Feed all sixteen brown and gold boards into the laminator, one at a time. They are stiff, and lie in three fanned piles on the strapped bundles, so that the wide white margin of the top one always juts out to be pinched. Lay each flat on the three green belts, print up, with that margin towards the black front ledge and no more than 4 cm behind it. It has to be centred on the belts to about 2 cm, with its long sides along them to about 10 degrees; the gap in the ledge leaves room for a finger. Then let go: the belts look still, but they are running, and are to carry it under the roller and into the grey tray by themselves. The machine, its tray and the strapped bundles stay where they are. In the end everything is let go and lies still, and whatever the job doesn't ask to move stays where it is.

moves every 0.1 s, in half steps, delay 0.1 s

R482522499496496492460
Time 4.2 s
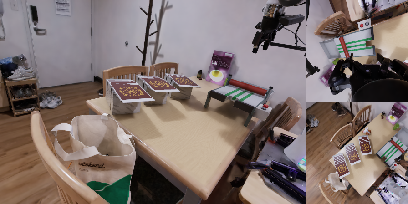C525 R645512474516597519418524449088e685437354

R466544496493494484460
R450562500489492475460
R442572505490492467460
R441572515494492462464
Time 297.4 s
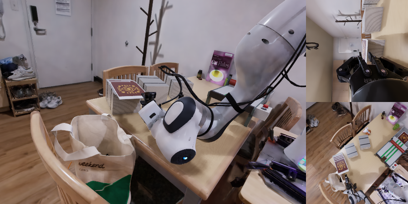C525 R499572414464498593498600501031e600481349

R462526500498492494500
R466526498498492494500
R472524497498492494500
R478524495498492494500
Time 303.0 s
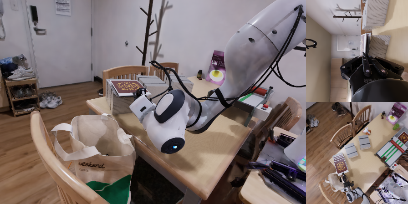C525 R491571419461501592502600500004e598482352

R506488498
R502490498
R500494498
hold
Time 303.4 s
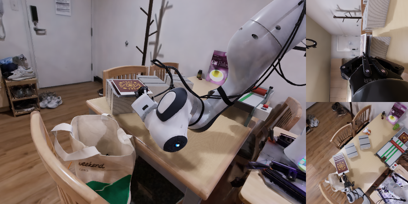C525 R492570419461501592502600500004e599481352

hold
R496502500
R494502500
R494502500
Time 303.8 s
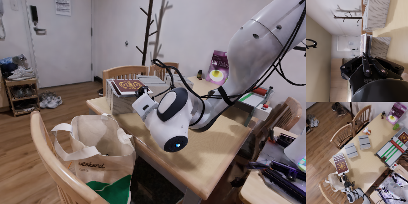C525 R492569419461500592502600500004e599480352

R496502500
R496502500
R498504502
R498504502
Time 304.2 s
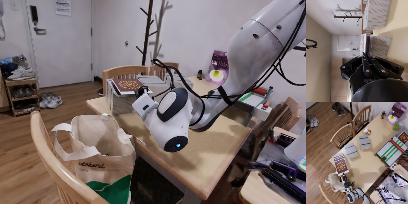C525 R492569419460500592501600501004e599480352

R498504502
R498504502
hold
hold
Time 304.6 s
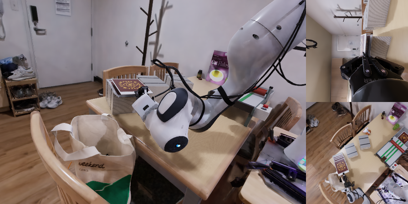C525 R492570419460500592501600501004e599480352

hold
hold
hold
hold
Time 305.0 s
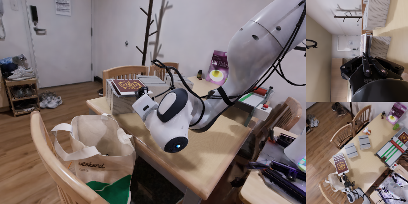C525 R492570419460500592501600501004e599481352

hold
hold
hold
hold
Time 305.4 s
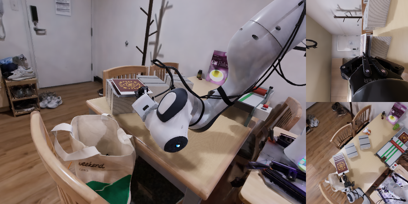C525 R492570419460500592501600501004e599481352

hold
hold
hold
hold
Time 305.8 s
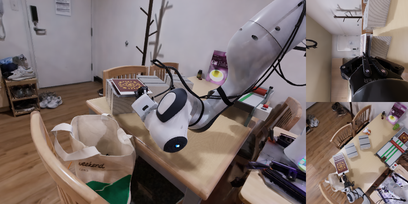C525 R492570419460500592501600501004e599481352

hold
hold
hold
hold
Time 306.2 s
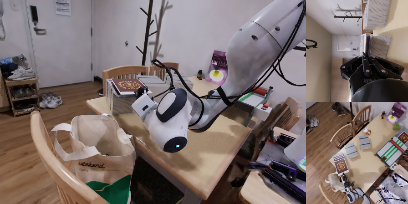C525 R492570419460500592501600501004e599481352

hold
hold
hold
hold
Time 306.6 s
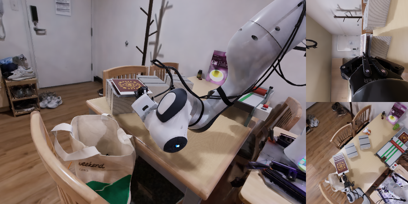C525 R492570419460500592501600501004e599481352

hold
R530492505500506500497
R558482511500514500497
R585480520500520500497
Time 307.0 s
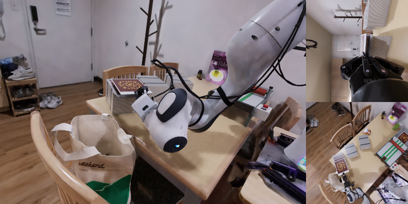C525 R492569420461499592501600501004e599481352

R607478523498524500497
R619478526496524498497
R623478528496524500497
R627480528494524500497
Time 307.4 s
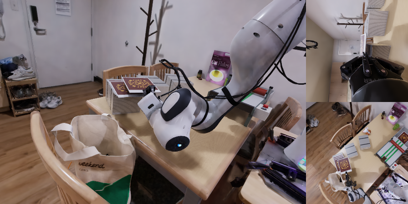C525 R503568424470498595502600503004e600478353

R627480528496526500497
R627480528496526500497
R625480528496526500497
R625480528496526502497
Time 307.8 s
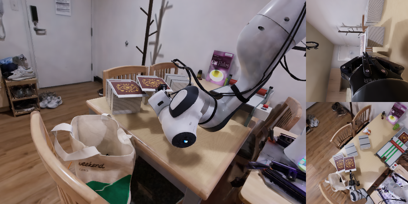C525 R519566430483498598503600502004e603472354

R625480530496526502497
R625480532496526502497
R624482534496526502497
R624482536496528502497
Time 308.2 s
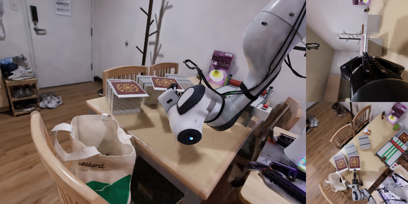C525 R533565435494498600504600502004e605468355

R624482536496528504497
R624482536496528504497
R622482536496528504497
R622482536496528504497
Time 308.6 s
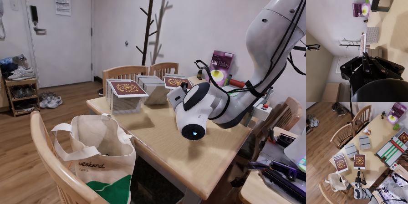C525 R546564440505498600504600502004e607465357

R622482534496528504497e529458529
R622482534496530504497e528460531
R625484532496530504497
R623486528496530504497
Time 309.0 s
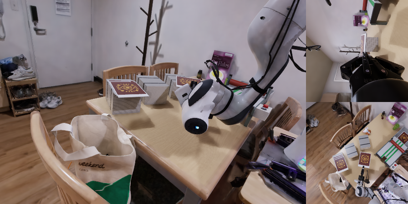C525 R562563447519498598504600501004e609462361

R623488526496530504497
R621488524496530504497
R621488526498530506497
R621488528498530506497
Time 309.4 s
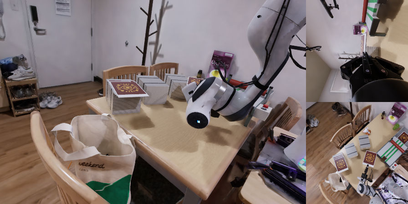C525 R577563452532498595505600500004e610460364

R621488528498532506497
R621490528498532506497
R621490526498532506497
R619492526498530506497
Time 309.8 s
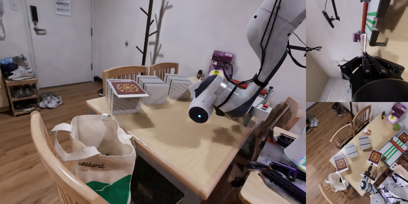C525 R591563457544498590505600500004e611459368

R619494526498530506497
R619498526498530508497
R617502526498530508497
R615510526498530508497
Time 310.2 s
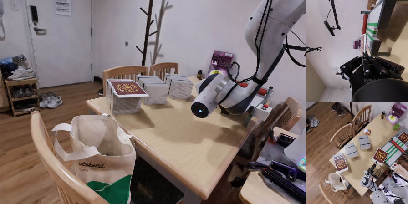C525 R604562462554497584505600501004e611458372

R613516526498530510497
R609524527498528510497e506494540
R607530529498526510497e502502540
R601542531498522508497
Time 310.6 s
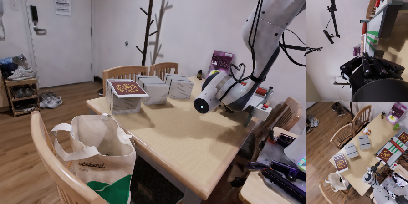C525 R620564468566497576504600500004e611458378

R591546528500518508497
R569540521500514506497
R551540519502508506497
R537540516502504506497
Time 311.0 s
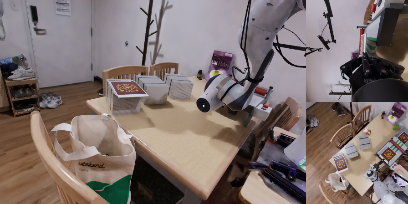C525 R630569473571499570503600499004e609461383

R529538517
R523532519
R517524519
R513520519
